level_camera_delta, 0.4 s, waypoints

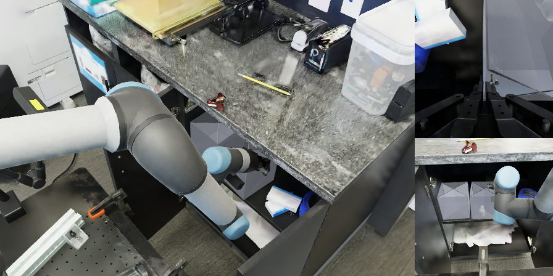R 194 1021 830, 61 63 49, -62 0 78, 3. Camera 1179, 0 74 68, 100 0 0

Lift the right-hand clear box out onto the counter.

R503490498500500499497
